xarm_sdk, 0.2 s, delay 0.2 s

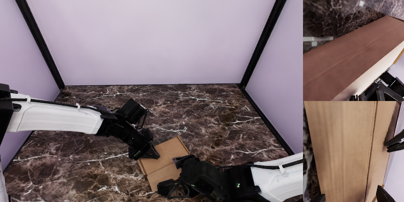R 177 -87 46, 66 40 -63, 57 27 78, 61. L 214 -10 63, -15 -68 -72, 32 -72 61, 0. Camera -87 1 580, 76 0 -65, 0 -100 -1
right.set_servo_cartesian([176.8, -87.2, 46.1, 129.0, -2.8, 119.0])
right.set_gripper_position(564)
left.set_servo_cartesian([213.7, -10.4, 63.0, 139.6, 18.7, 8.5])
left.set_gripper_position(0)

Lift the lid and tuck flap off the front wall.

right.set_servo_cartesian([167.7, -92.5, 63.4, 121.4, -2.5, 118.7])
right.set_gripper_position(437)
left.set_servo_cartesian([213.8, -10.3, 63.0, 139.6, 18.7, 8.5])
